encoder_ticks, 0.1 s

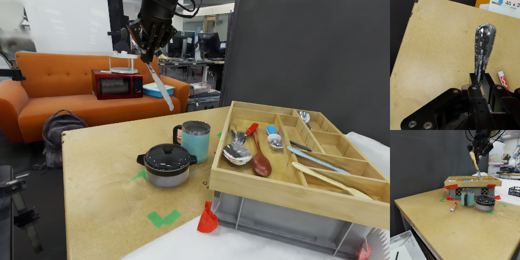R joints -10 3 15 -125 32 125 67, 530 140 303, -2 46 -89, 99 10 3, 13. Camera 273 -358 354, 61 67 -43, 76 -64 7
1937,2081,2214,625,2414,3466,2814,13

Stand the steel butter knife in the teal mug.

1901,2187,2195,760,2469,3352,2753,0
